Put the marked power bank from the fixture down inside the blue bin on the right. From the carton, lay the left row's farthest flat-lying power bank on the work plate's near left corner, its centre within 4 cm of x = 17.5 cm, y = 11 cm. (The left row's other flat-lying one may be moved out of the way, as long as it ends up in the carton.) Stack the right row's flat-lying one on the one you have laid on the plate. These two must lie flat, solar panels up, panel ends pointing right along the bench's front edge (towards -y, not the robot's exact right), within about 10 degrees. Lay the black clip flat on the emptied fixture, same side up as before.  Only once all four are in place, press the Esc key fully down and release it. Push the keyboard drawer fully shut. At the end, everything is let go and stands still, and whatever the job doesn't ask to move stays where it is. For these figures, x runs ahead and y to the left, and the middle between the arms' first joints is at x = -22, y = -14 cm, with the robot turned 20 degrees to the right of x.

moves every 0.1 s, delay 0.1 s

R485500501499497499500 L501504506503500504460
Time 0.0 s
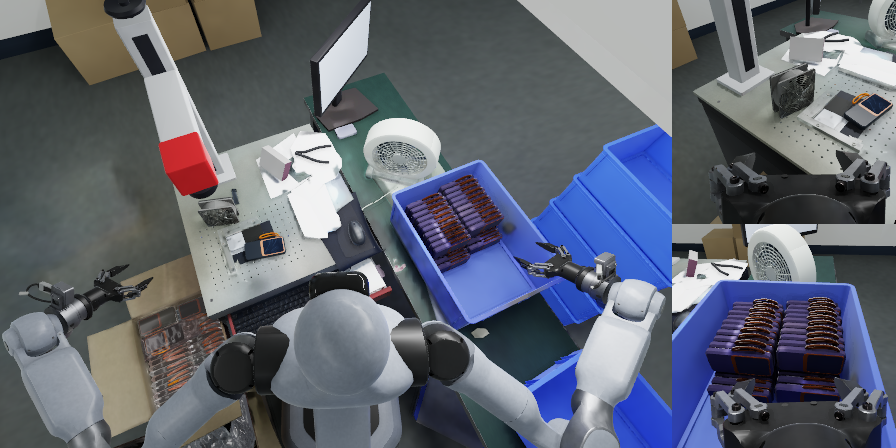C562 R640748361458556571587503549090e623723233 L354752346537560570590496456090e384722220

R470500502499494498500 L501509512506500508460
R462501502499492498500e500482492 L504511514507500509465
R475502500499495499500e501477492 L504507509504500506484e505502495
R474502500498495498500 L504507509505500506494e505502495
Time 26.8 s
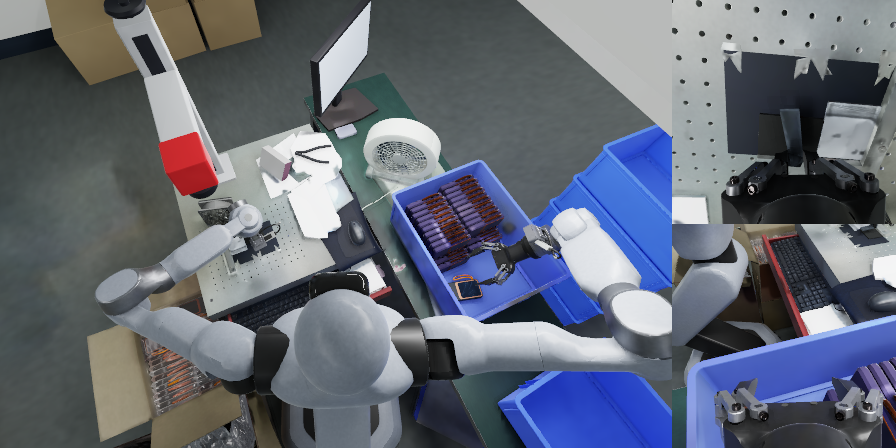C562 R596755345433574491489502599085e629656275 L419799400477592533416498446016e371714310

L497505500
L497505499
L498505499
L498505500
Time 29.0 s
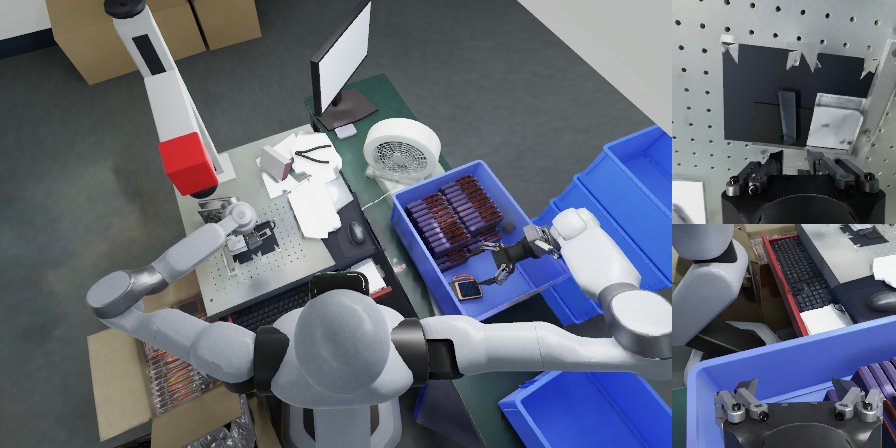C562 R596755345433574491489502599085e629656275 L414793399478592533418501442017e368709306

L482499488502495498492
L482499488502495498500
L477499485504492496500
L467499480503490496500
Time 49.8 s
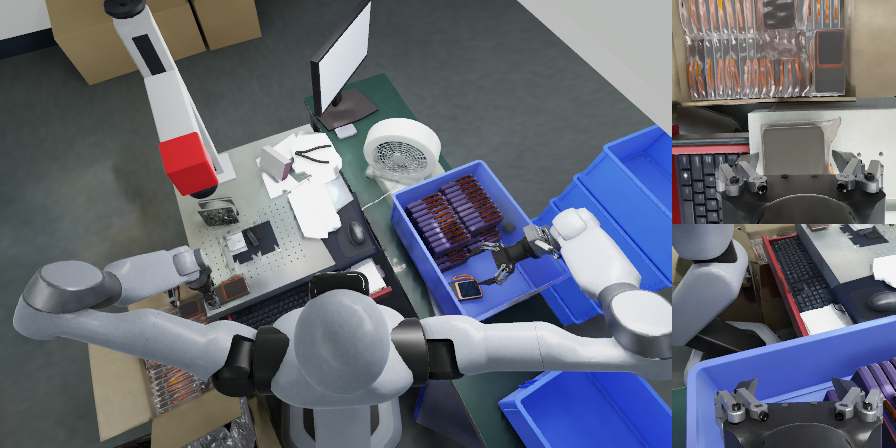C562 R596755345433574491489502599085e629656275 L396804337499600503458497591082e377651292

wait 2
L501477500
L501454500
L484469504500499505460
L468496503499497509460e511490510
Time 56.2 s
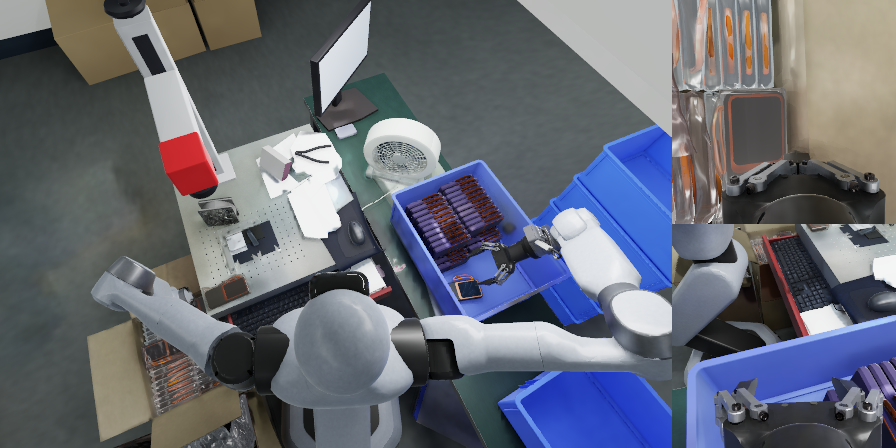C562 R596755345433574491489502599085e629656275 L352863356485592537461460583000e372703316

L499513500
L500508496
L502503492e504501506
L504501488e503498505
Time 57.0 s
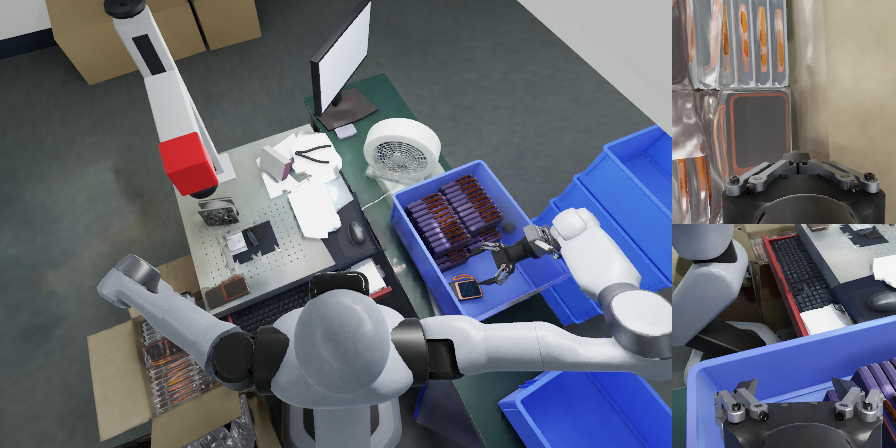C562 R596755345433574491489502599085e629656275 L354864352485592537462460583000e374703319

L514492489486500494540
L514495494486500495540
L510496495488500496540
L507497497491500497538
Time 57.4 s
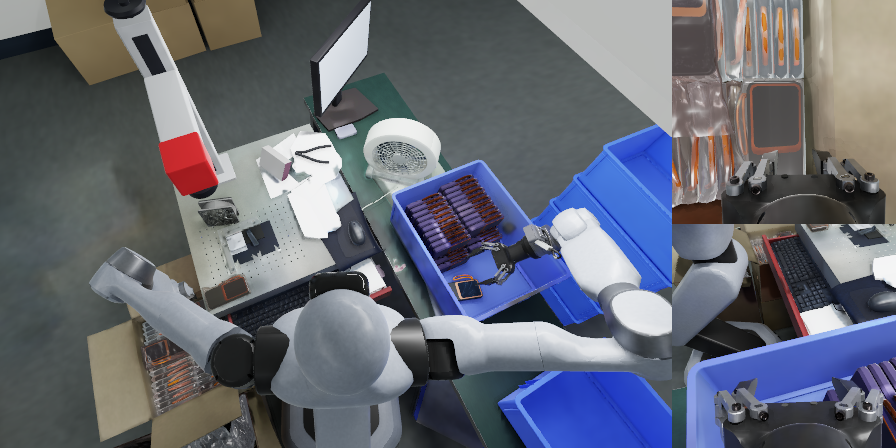C562 R596755345433574491489502599085e629656275 L359860348492598520459479589046e374696320

L502499498495500498526
L502499498496501498511
L504499496495500498500
L504499497495500498500
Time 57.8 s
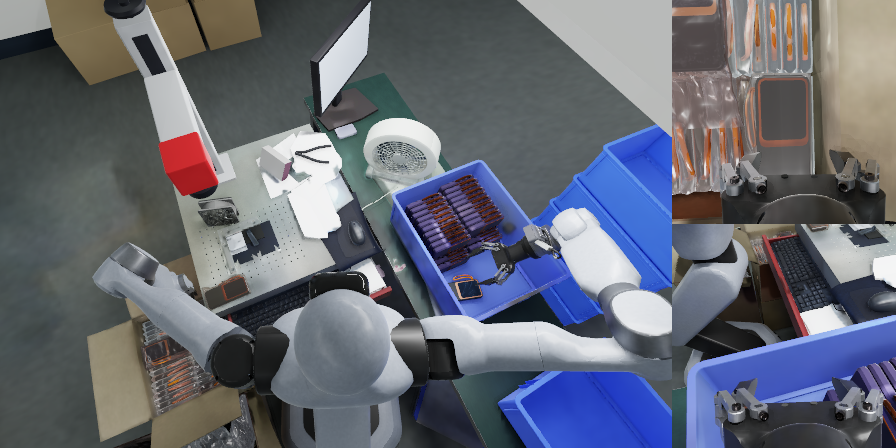C562 R596755345433574491489502599085e629656275 L361859346496599511459488590077e376695322

L504499498495500498500e507500509
L504499498495500499500e507500509
L503499496494501499500
L501500496496500499500
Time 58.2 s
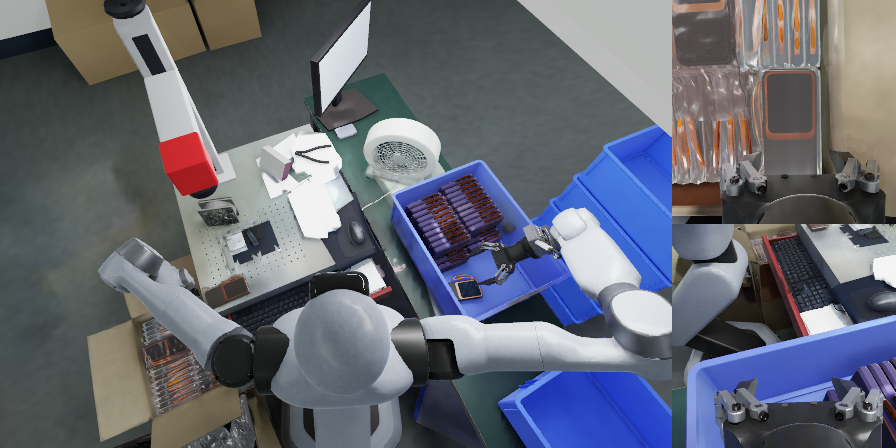C562 R596755345433574491489502599085e629656275 L363859345499600504458496591077e378695325

hold
hold
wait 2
L500502499
L500504499500501500500
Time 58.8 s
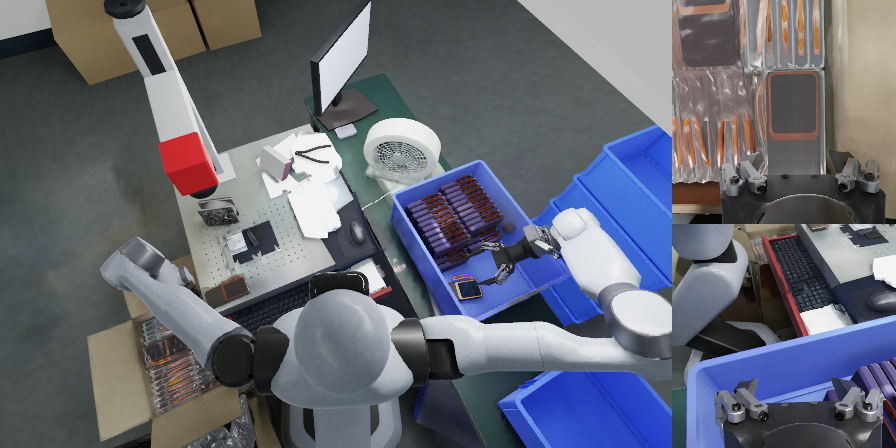C562 R596755345433574491489502599085e629656275 L364859345500600502458498591077e379696326

L500506500
L500506501
L500506500501501501500
L500503500
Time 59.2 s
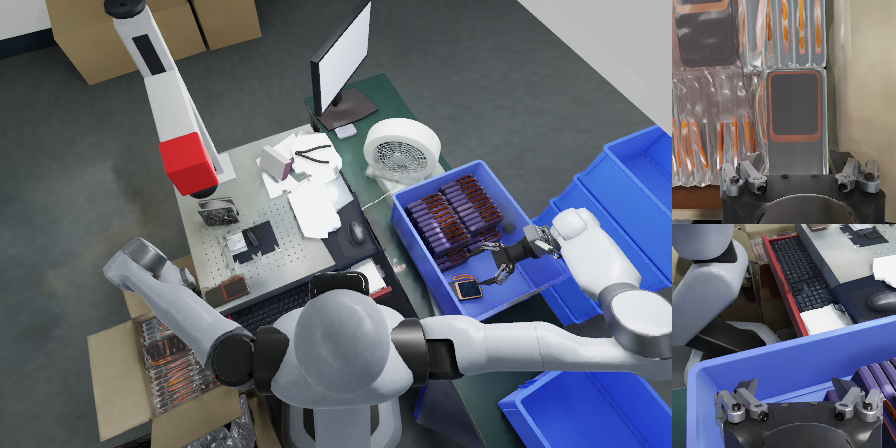C562 R596755345433574491489502599085e629656275 L364861345500600502459498591077e379698327

L501504499
L500505500
L499506500
L499505501
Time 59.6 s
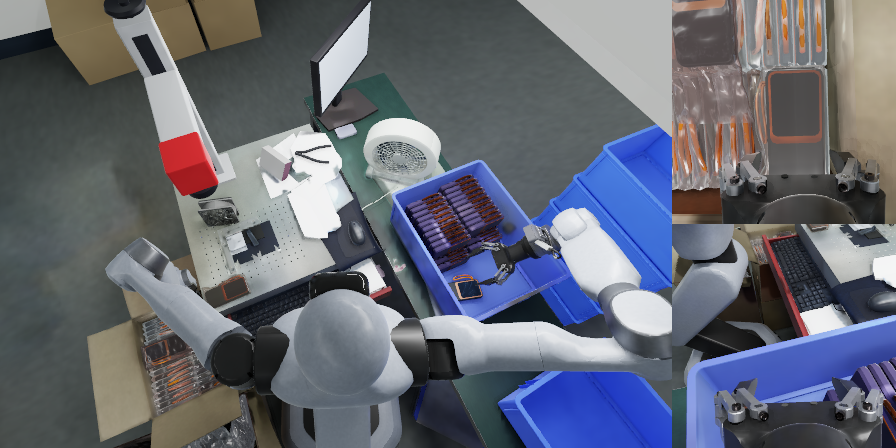C562 R596755345433574491489502599085e629656275 L364863344499600502460498591077e379699327

L500505501
L500505501
L500505501
L500504501
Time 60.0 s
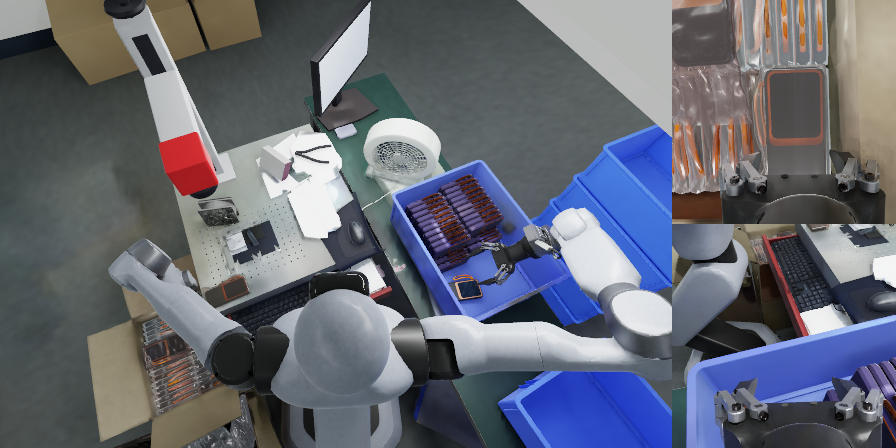C562 R596755345433574491489502599085e629656275 L364865344499600502460498591077e380701328

L500505501
L500505501
L500506501
L500504501
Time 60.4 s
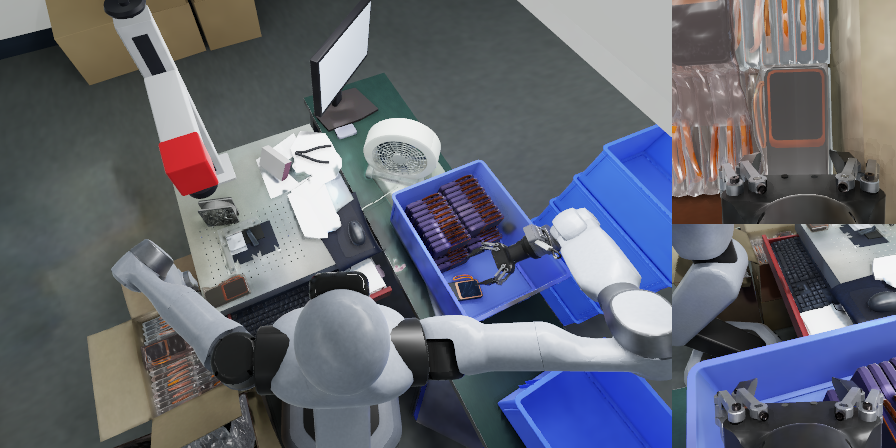C562 R596755345433574491489502599085e629656275 L364867344499600502460498591077e380703328

L499502501500501500460
L499501501500501500460
L500500500500500500460
L500500500500500500460
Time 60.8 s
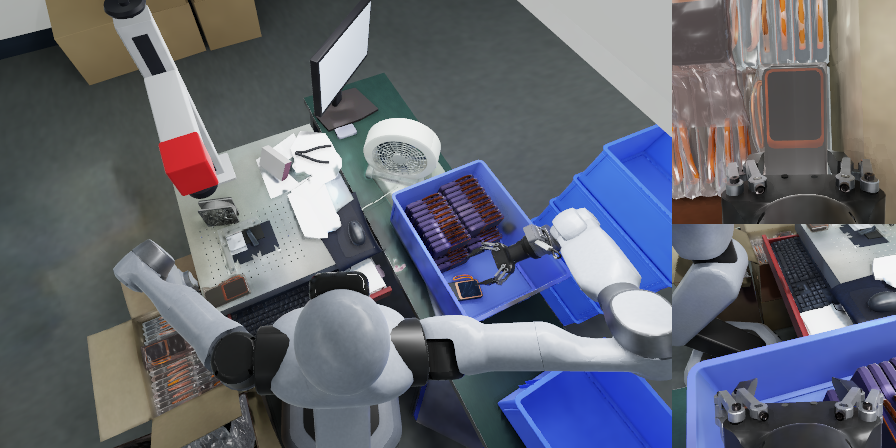C562 R596755345433574491489502599085e629656275 L364868344499600502460498592067e380704328

L500500500500500500460
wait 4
L500476500
L499452499
L495449498501494500490
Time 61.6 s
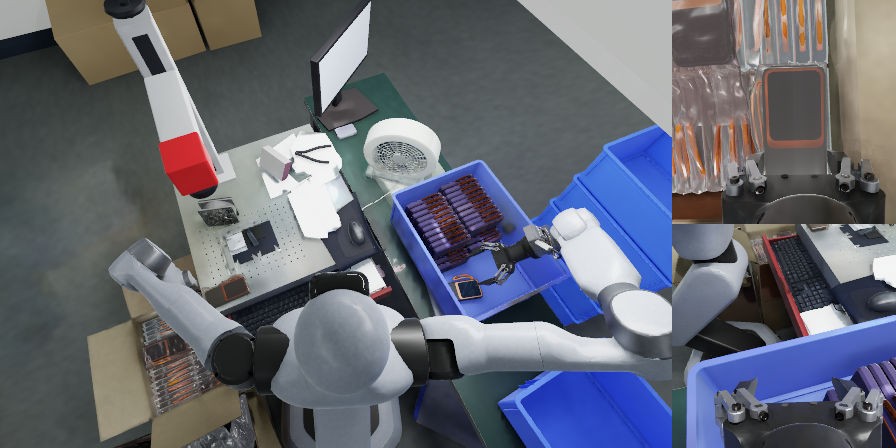C562 R596755345433574491489502599085e629656275 L363861344499600502461498592067e379699326

L495458494501488500490
L492465490500483499490
L491469491500480499490
L488470491500480500490
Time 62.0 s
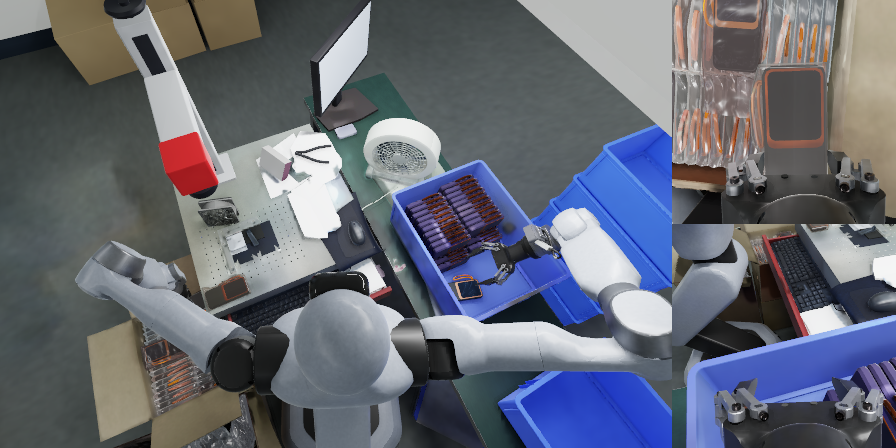C562 R596755345433574491489502599085e629656275 L361845342499600503444497583067e374683316

L489470490500480500490
L489470491501480500490
L489471490501480500490
L490471490500480499490e501476484
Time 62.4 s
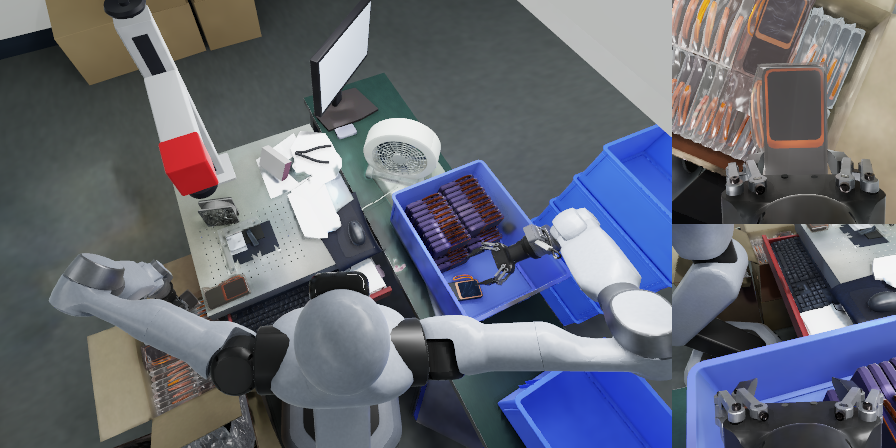C562 R596755345433574491489502599085e629656275 L356833339497600502422496563067e371674306

L491470491500481499490e504475487
L491469492500481501490
L494469493500481500490
L496472494500481500490
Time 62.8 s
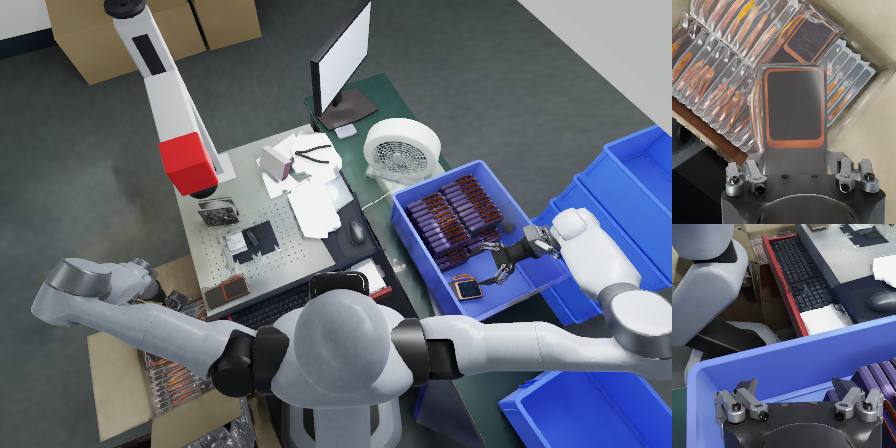C562 R596755345433574491489502599085e629656275 L353821335498600502407497538067e372664299

L497474495500481501490
L499476495500481500490
L500476496500481500490
L500476497500480501490
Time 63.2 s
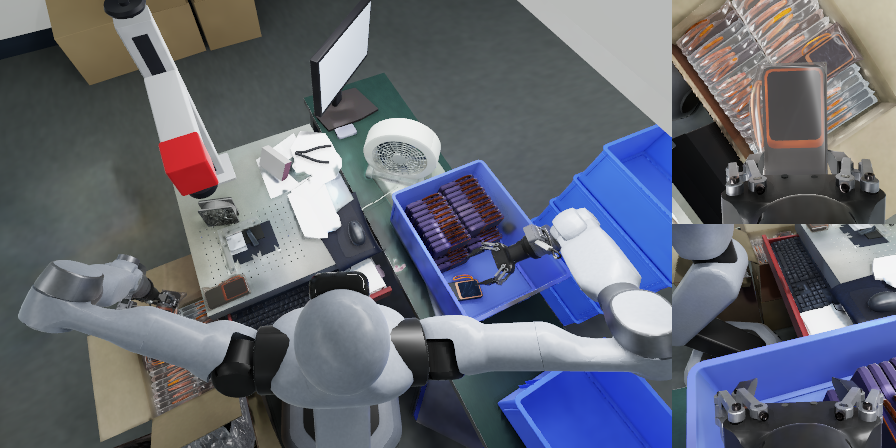C562 R596755345433574491489502599085e629656275 L352811334497600501401497510067e375656295

L502476497500481500490
L503477497500481500490e515478500
L503477497500481501490e517477504
L504478496500481501490
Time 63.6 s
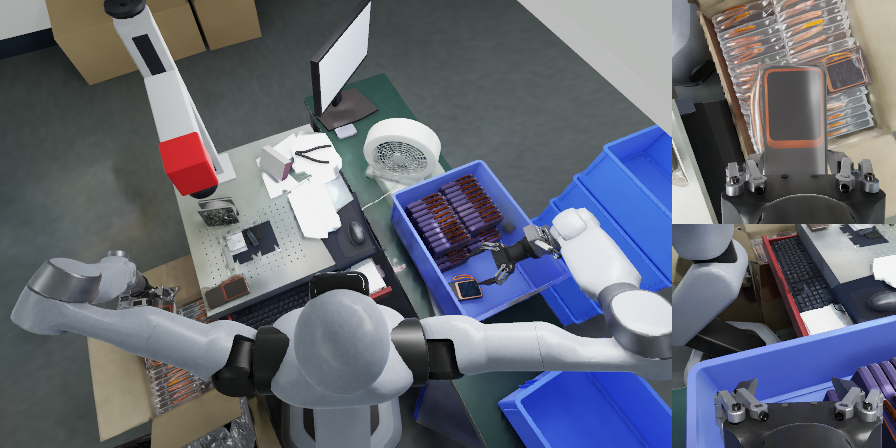C562 R596755345433574491489502599085e629656275 L353801334497600500402497480067e379648293

L506480496500481500490
L508481498500481500490e519481507
L509482499500481500490e522481512
L510486497499481501490
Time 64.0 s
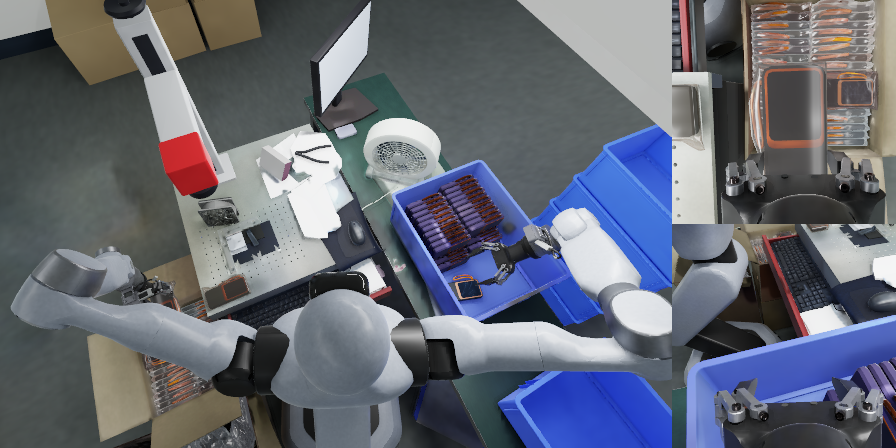C562 R596755345433574491489502599085e629656275 L356793334498600500412498453067e386640294

L512488496499481500490
L515489498499481500490
L515490500499481500490e520487512
L518493501500481500490
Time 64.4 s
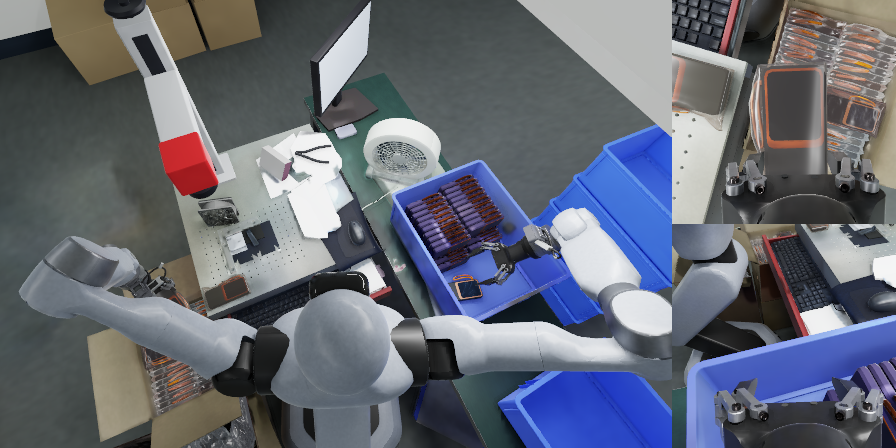C562 R596755345433574491489502599085e629656275 L361788334498600499429497429067e393635297

L518495501500481501490
L521498500499482500490
L523499502499482500490
L524500502499481500490
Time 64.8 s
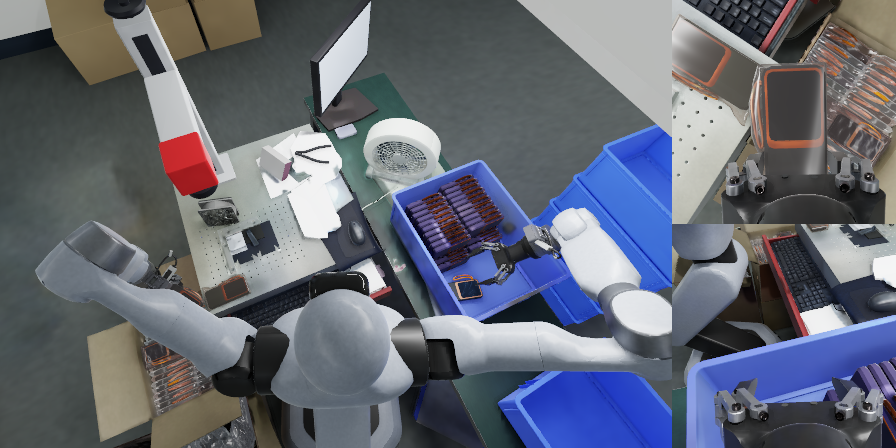C562 R596755345433574491489502599085e629656275 L369787335498600498453497412067e400631302

L525501503500481500490
L525502502500481500490e508496502
L525502502499482500490e506497501
L526501504500482500490
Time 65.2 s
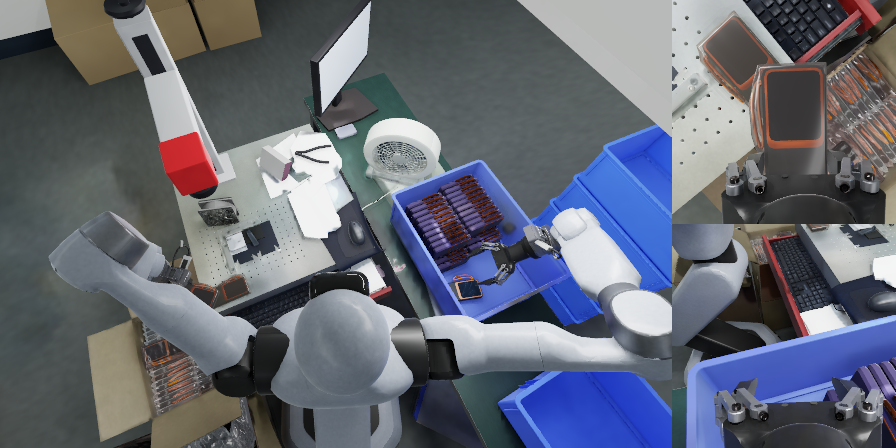C562 R596755345433574491489502599085e629656275 L378787337499600497480497402067e405629306

L526501504500481500490
L526502502499481499490
L525502503500482500490
L523503504500482500490
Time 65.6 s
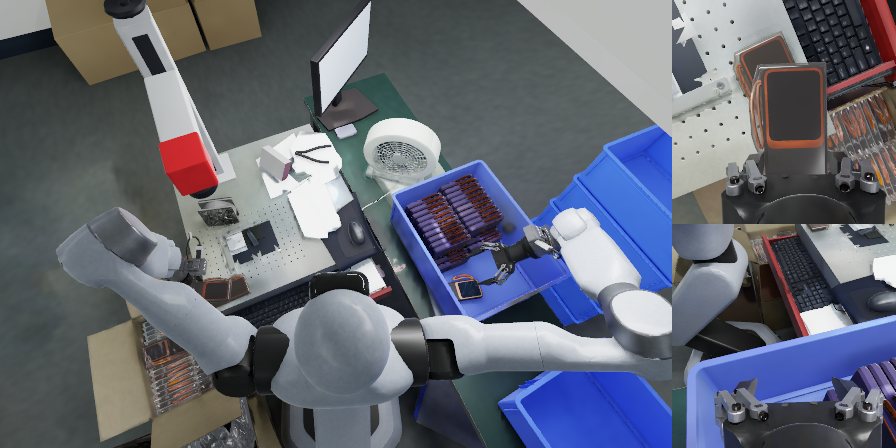C562 R596755345433574491489502599085e629656275 L388788339500600497509497400067e408628307

L524505502499481500490e496502500
L516511502500486500490e490507503
L512515502500491499490
L506515500500493500490
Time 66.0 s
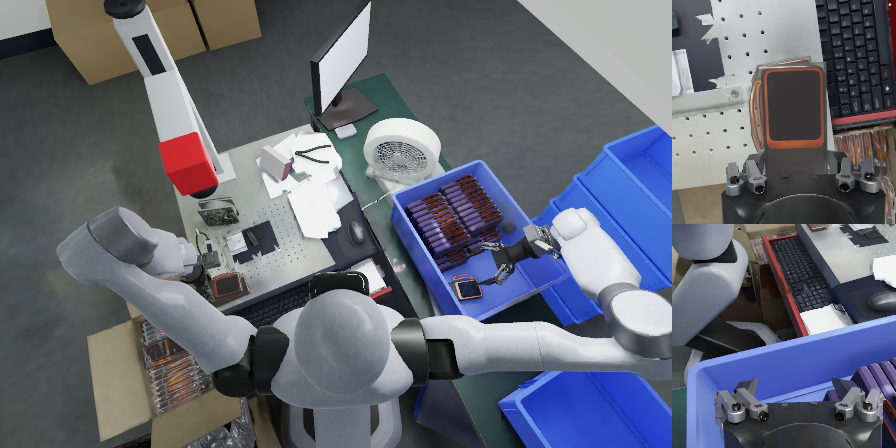C562 R596755345433574491489502599085e629656275 L395791340500600497532497405067e406629308

L504511502500494500490
L504509501500495499490
L502507502500496500490
L501506502
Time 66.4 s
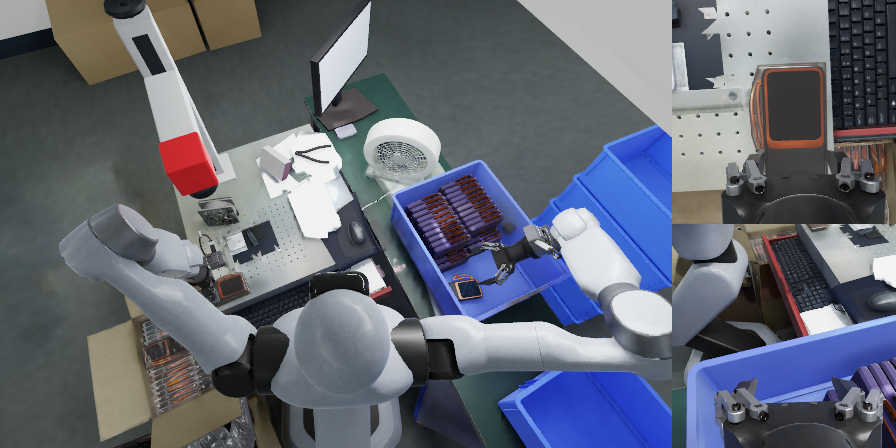C562 R596755345433574491489502599085e629656275 L397796340501600497540497408067e404633311

L501505502
L500505501
L499505501
L499506501e493505500
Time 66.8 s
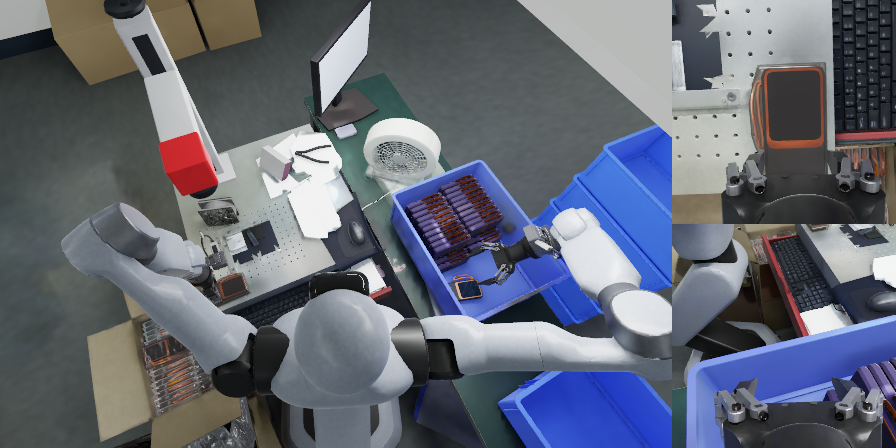C562 R596755345433574491489502599085e629656275 L398798341501600496540496409067e403635313

L499504501e494504499
L499501501
L498500501
L498500501
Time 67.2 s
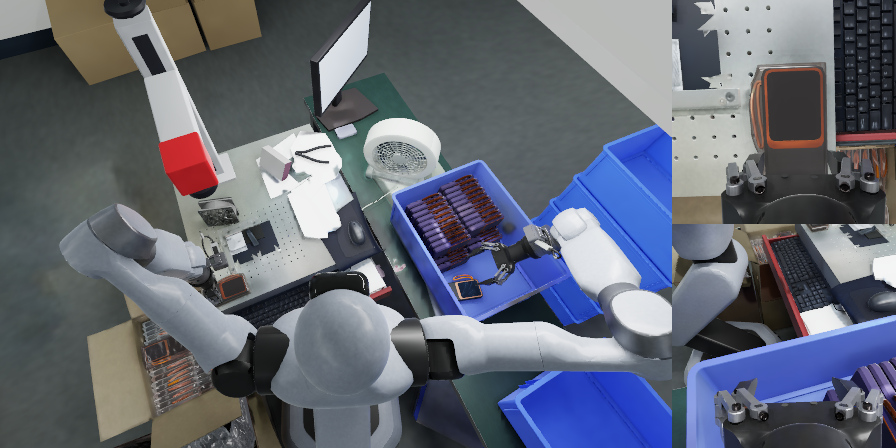C562 R596755345433574491489502599085e629656275 L398799341501600497541497409067e401636313

L498500501
L498500501
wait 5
L500499501500500500518
L500499500500500500518
L501500500500500500515
L501500499500500500505
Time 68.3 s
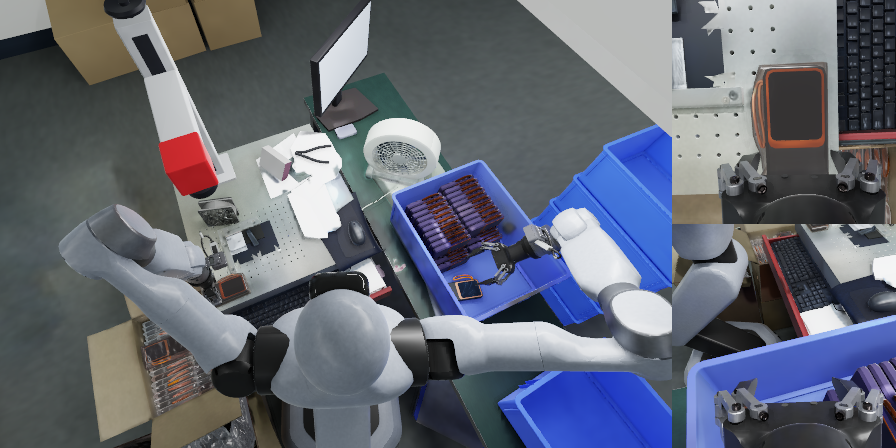C562 R596755345433574491489502599085e629656275 L397799341500600497541497409081e401636313

hold
hold
hold
L500477500
